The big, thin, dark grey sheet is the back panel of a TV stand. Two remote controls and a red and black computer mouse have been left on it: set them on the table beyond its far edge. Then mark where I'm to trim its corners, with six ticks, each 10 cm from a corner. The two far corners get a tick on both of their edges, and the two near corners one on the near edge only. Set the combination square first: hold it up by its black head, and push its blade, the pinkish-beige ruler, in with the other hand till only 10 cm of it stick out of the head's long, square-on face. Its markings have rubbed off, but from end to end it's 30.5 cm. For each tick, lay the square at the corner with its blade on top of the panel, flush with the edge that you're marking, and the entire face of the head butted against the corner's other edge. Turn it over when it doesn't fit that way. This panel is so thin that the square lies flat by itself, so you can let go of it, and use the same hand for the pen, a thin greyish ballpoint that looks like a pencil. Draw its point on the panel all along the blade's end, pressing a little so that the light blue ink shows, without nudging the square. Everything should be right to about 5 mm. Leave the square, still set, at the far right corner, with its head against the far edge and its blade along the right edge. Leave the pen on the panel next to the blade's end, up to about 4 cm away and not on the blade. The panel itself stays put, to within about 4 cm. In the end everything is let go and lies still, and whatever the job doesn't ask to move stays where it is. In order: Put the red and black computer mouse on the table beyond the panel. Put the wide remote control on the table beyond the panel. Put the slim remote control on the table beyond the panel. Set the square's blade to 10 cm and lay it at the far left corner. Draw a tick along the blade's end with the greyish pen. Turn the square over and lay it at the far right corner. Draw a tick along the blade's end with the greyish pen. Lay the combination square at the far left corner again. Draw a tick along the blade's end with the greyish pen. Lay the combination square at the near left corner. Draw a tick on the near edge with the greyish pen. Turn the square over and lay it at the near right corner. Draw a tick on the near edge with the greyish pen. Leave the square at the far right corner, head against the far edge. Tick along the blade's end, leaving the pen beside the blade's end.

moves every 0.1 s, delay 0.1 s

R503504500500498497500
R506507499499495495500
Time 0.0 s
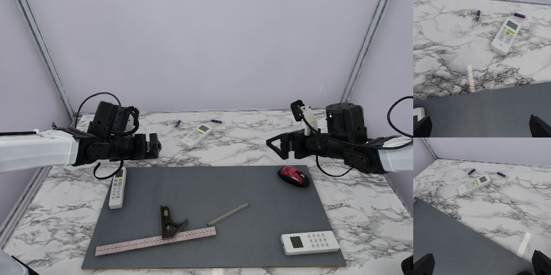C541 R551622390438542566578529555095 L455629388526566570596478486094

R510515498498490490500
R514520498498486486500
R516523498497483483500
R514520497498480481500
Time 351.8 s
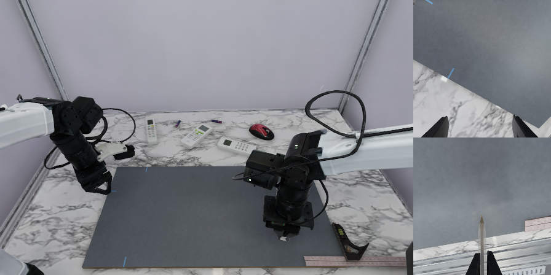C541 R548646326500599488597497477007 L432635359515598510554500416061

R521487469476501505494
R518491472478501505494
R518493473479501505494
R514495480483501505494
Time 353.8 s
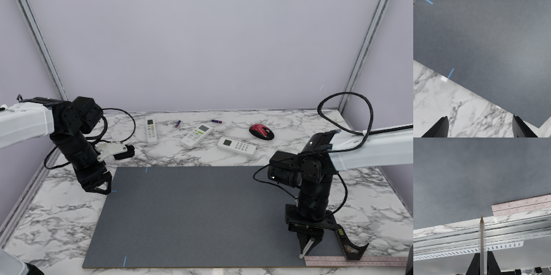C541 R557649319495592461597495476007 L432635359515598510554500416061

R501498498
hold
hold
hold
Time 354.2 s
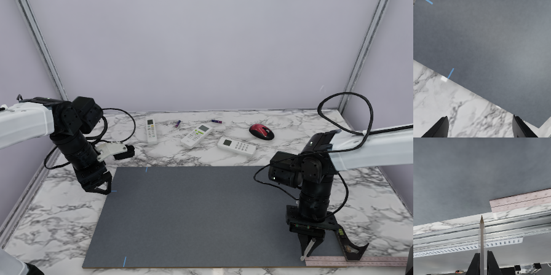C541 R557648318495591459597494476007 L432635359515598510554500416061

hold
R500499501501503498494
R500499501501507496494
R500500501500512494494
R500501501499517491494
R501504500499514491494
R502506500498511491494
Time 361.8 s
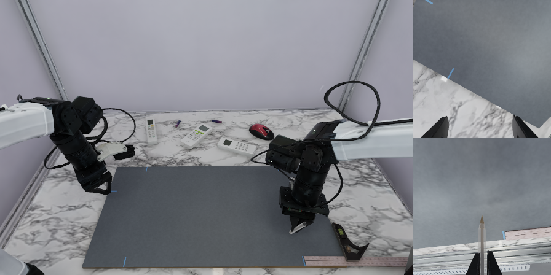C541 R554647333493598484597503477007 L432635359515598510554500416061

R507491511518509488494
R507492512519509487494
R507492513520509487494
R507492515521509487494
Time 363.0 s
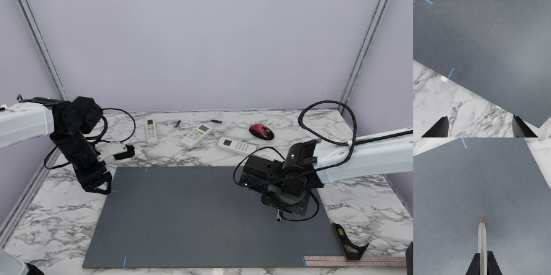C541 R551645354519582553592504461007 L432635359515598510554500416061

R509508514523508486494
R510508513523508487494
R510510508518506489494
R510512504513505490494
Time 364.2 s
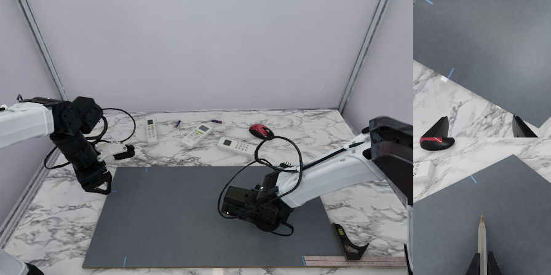C541 R549653364531557576587515453007 L432635359515598510554500416061

R518517487494500487494
R519516487494500487494
R518515487494500488494
R518514487495500488494
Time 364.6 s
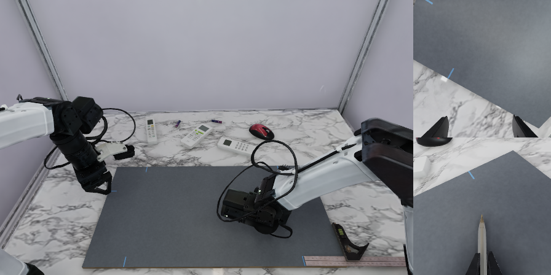C541 R549655364532556576587513453007 L432635359515598510554500416061

R518513487495500488494
R519512487494500488494
R519510487494499488494
R518508487494499488494
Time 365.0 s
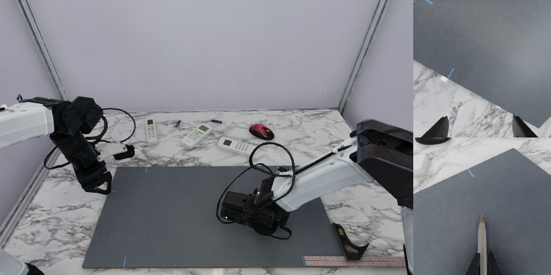C541 R549656364532556576587513453007 L432635359515598510554500416061

R518508487494499488494
R518507487495500489494
R517507488495500489494
R516506490495500490494
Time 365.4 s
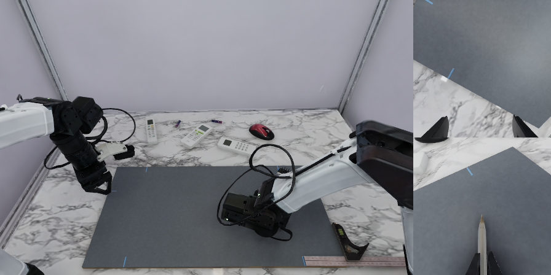C541 R550658362533556576588511454007 L432635359515598510554500416061

R514504493496500491494
R511501495497500494494
R507500497498500496494
R504500498
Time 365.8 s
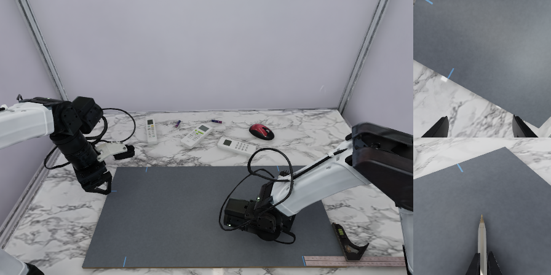C541 R553658361536556575589504454007 L432635359515598510554500416061

hold
hold
hold
hold
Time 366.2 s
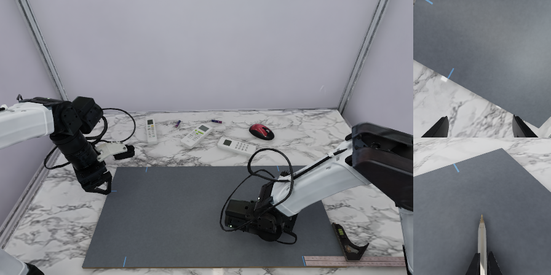C541 R554658361538556574589502454007 L432635359515598510554500416061

R499500500500500501518
R499500500500500501518
R500490500498500501516
R502480500497500502500
R508468496491497503535
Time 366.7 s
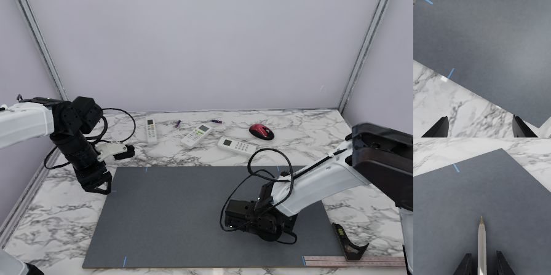C541 R554658361538556574589501454023 L432635359515598510554500416061

R512458492484494506534
R519461485478491508522
R526471481474489507500
R532490476471487505500
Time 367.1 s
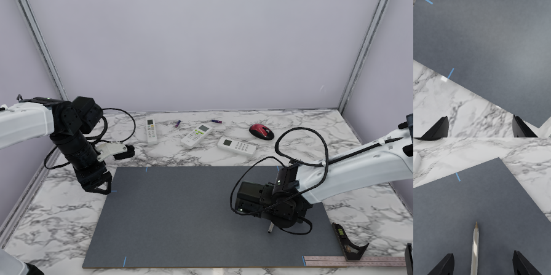C541 R558645358529567568591504458057 L432635359515598510554500416061

R533502472469485503500
R532506470469484505500
R530506469469484506500
R528504468469483508500
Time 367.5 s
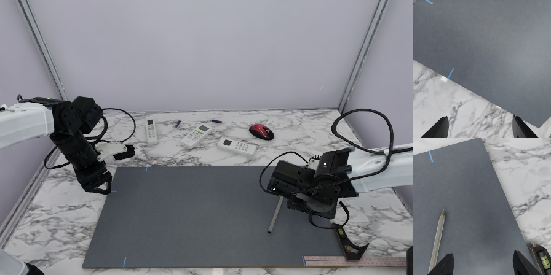C541 R571645351521584551595496468057 L432635359515598510554500416061

R527504467469482508500
R527504466469482509500
R525504467471482509500
R516504472477484508500
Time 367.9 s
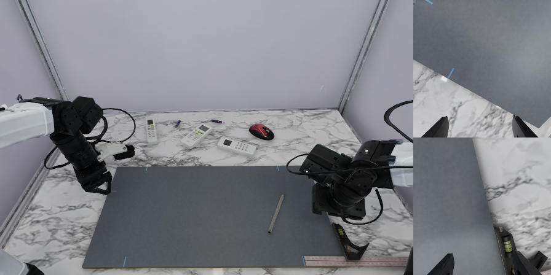C541 R582645344512595529597494478057 L432635359515598510554500416061

R510506476480485508500
R506508479483487508500
R506509483485489508500
R504507486488491508500
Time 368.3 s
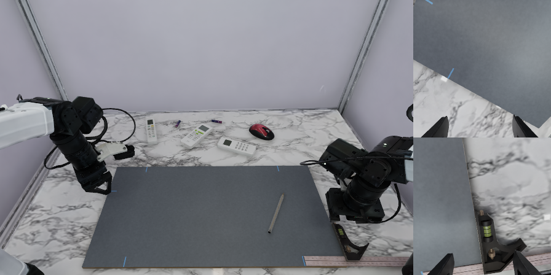C541 R588648338508599512599494488057 L432635359515598510554500416061

R500504489491492508500
R497504493493493507500
R496505495495494507500
R496507496496496506500
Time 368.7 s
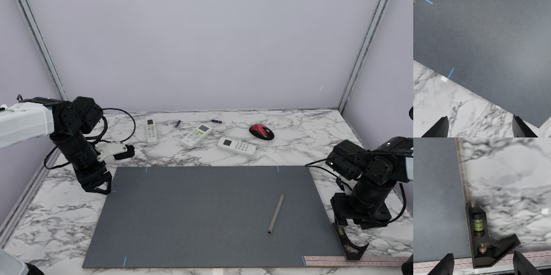C541 R589650336505600506600495493057 L432635359515598510554500416061

R496509497496497506500
R495507499497498506500
R493505502498498506500
R492502503500498506500
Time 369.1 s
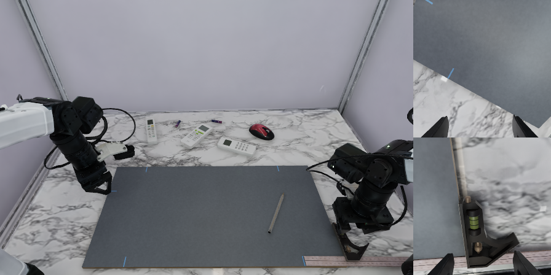C541 R591652334505600502600495495057 L432635359515598510554500416061

R491501503500499506500
R492501503500499506500
R492501503500499506500
R493501503500500505500
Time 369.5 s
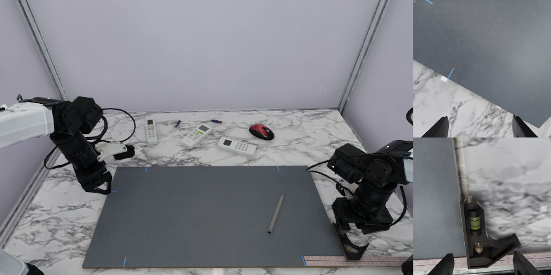C541 R590652334503600501600497496057 L432635359515598510554500416061

R495500502500500504500
R497500501
hold
hold
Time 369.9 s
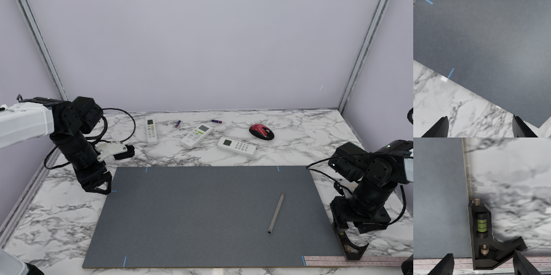C541 R589652335500600501600500497057 L432635359515598510554500416061

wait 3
R501503500
R500506501
R500512501
R499514502
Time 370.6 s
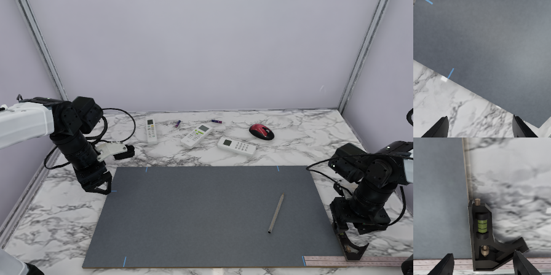C541 R589653335500600501600500497057 L432635359515598510554500416061

R498513502
R498511504
R497509504
R498510503
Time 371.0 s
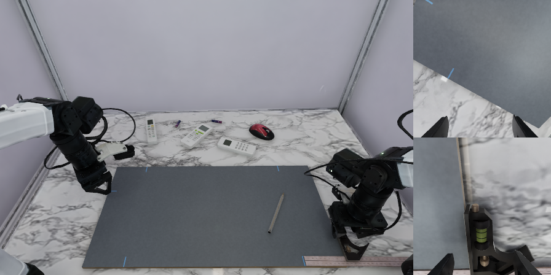C541 R589658335500600500600500497057 L432635359515598510554500416061

R498508503
R498507503
R498506503
R498505502
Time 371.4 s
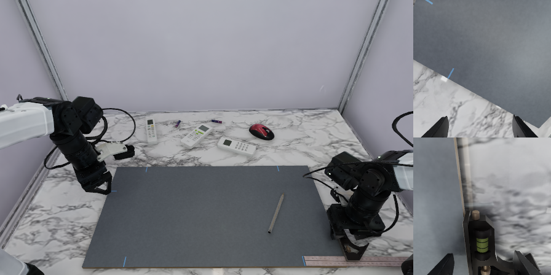C541 R589660335500600501600500497057 L432635359515598510554500416061

R499503501
R499501501
hold
hold
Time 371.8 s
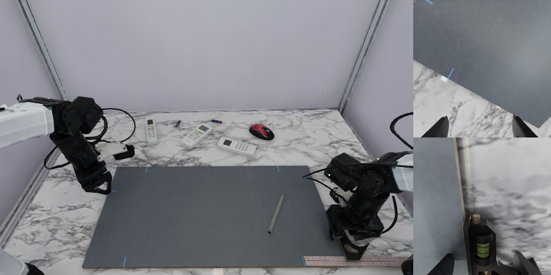C541 R589661335500600501600500497057 L432635359515598510554500416061

R499500501501499500460
R499500501501500500460
R501498501500500500460
R501495501500500500473
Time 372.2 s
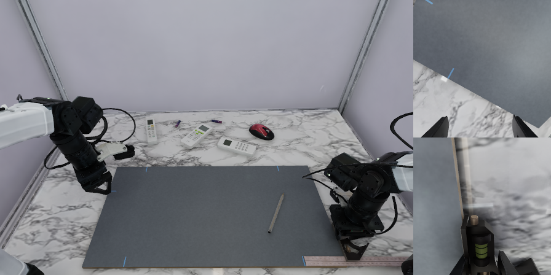C541 R589661335500600501600500497028 L432635359515598510554500416061

R503489501500500500473
R505483501500500500473
R505479501
R504475501
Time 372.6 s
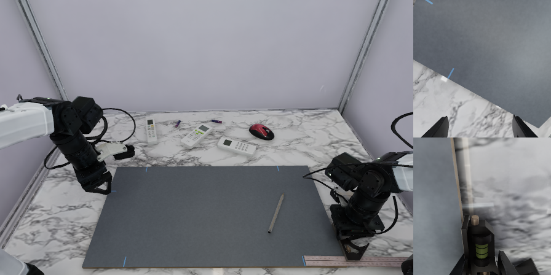C541 R589661335500600501600500496028 L432635359515598510554500416061

R501468503501498500490
R499461507502497501490
R496455516502491501490
R494451522502485501490
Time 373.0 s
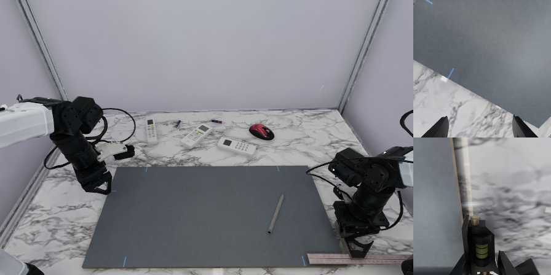C541 R590655336500600501600500498028 L432635359515598510554500416061

R492459530501478500490
R490469534500474499490
R490482537499472498490
R490487539500471499490
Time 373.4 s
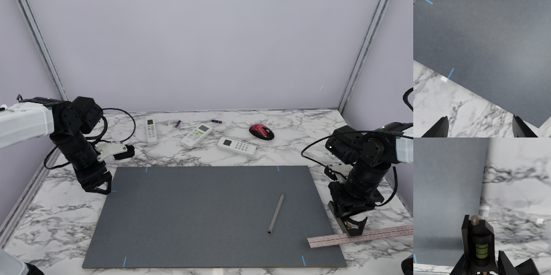C541 R587647345499600502599501515028 L432635359515598510554500416061

R489487542501470500490
R487486547503469501490
R485485550504469501490
R485486551505468502490
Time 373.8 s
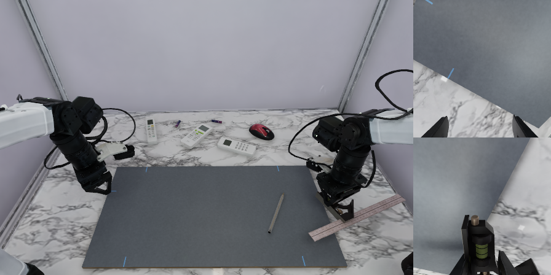C541 R583649356500600497592501540028 L432635359515598510554500416061

R486486550505468502490
R487485550504468501490
R487484550504468501490
R487483550504468501490
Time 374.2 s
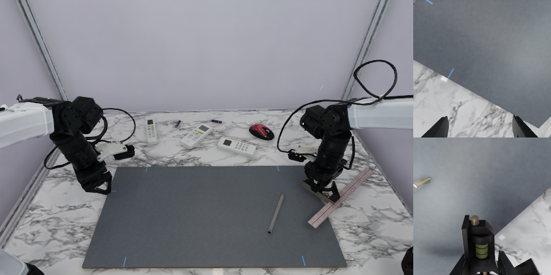C541 R578650370499600498576502564028 L432635359515598510554500416061

R488483547504469500490
R490482545503469500490
R490482544503469499490
R491481544503469499490
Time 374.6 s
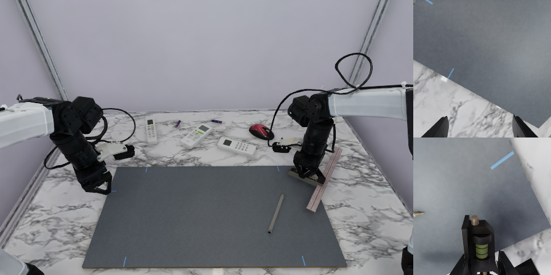C541 R572652385498600498552503585028 L432635359515598510554500416061

R491480544504470500490
R492479544504470500490
R496478531503478500490
R497481527503479499490
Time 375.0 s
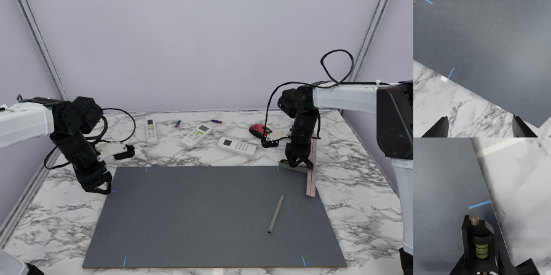C541 R567654398497600498528503596028 L432635359515598510554500416061

R498484522503481499490
R498485522503482499490
R498487521504485500490
R499486518505488500490
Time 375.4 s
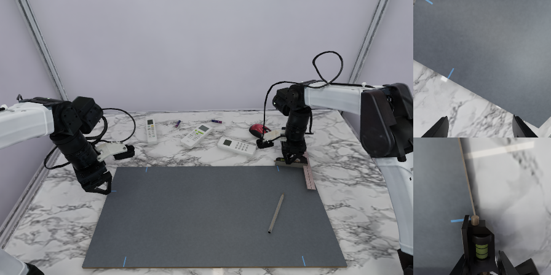C541 R565657402498600496514505599028 L432635359515598510554500416061

R501483515505491500490
R501483516506493500490
R500486517506494500490
R501489517507495500490
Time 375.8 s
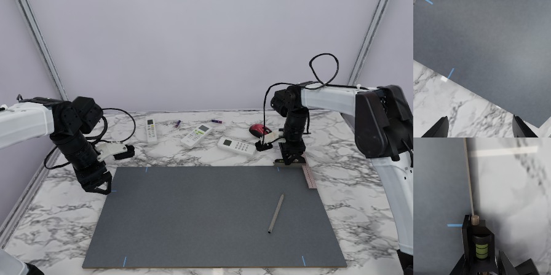C541 R565659402498600493506507600028 L432635359515598510554500416061

R501491518507496500490
R501493518508497501490
R500493518508498501490
R500493518508498500490
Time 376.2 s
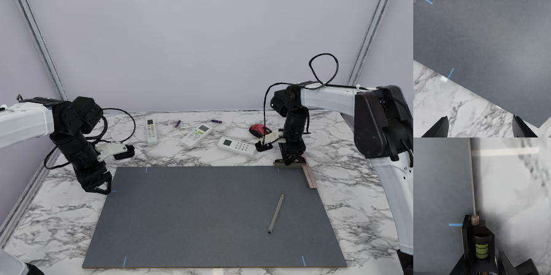C541 R565659402498600493505507600028 L432635359515598510554500416061

R500493518508498500490
R501493518508498500490
R501493518508498501490
R501493518508498501490
R500493518508498500490
R501493517507499500490
R501493516507500500490
R500493514506501500490
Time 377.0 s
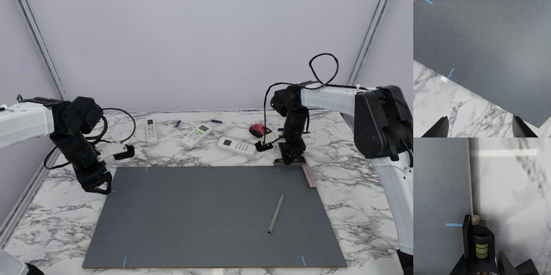C541 R565659404498600495502505600028 L432635359515598510554500416061

R501494510504501500490
R500492501
R500490491
R500490488496500499490
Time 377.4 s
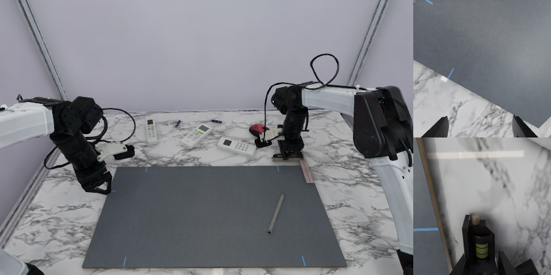C541 R565659410497600503503497600028 L432635359515598510554500416061

R500492487496500499490
R500492489497500499490
R499493492
R499493496
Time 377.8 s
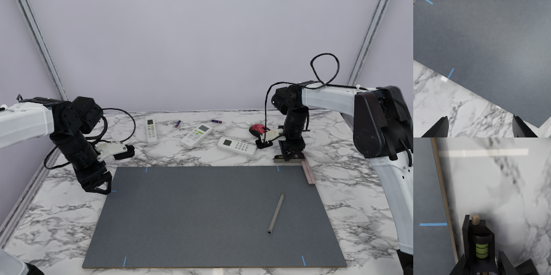C541 R566659407499600499503501600028 L432635359515598510554500416061

R499493498
R499493500
R498493500
R498493501
R499494500
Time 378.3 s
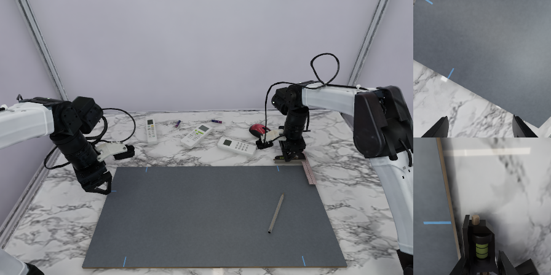C541 R566659407499600499503502600028 L432635359515598510554500416061

R499496500
hold
R500503498
R500505497
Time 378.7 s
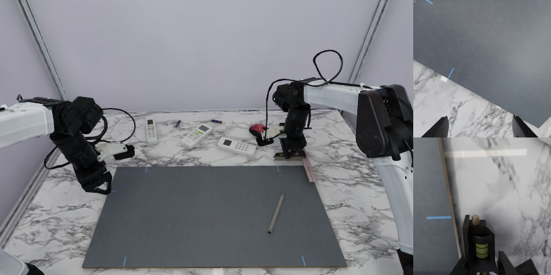C541 R566656408498600501503499600028 L432635359515598510554500416061

R500505497
R500505497
R500505498
R501504499
R501503499
